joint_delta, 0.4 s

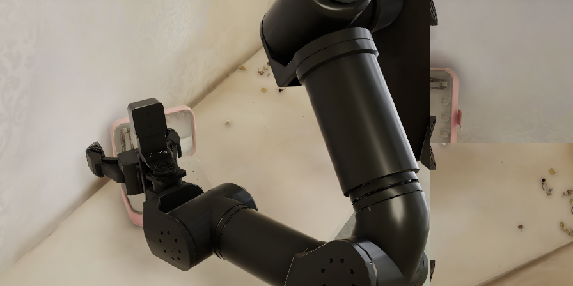R joints 36 -8 -4 -158 -5 83 7, 263 -229 92, 53 9 -84, 15 -99 -1, 92. L joints 52 11 25 -129 21 2 -22, 331 337 176, 95 -19 -25, -19 -98 0, 92. Camera -561 733 964, 64 -42 -64, -55 -84 0

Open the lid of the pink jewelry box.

L468513384657466287540500
